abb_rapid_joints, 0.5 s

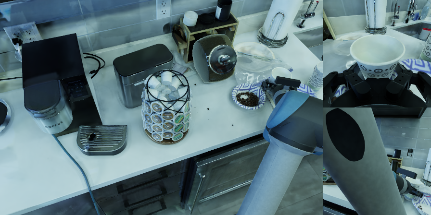R joints -212 -44 104 -214 -77 -6, 746 -241 57, 86 -28 -43, -31 -95 0, 85. Camera -23 344 982, 58 -4 -81, -6 -100 0
MoveAbsJ [-211.8,-44.1,104.2,-214.0,-77.4,-6.2], vmax, fine, tool0;
g_MoveTo 84.6;

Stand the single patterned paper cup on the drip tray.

MoveAbsJ [-211.8,-47.1,104.5,-211.8,-77.3,-6.0], vmax, fine, tool0;
g_MoveTo 79.0;
